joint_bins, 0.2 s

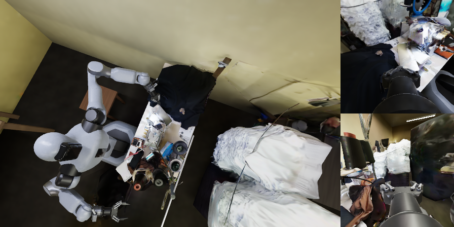R joints -98 62 72 134 41 -36 -28, 413 -331 242, 92 26 -29, 26 -97 -2, 90. L joints 142 -30 -92 -98 -46 8 49, 321 506 97, 58 -41 -71, -58 -82 0, 0. Camera 532 215 1549, -7 17 -98, 94 35 0

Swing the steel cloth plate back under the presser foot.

128 128 128 128 128 128 128 255 131 113 129 105 127 140 113 0
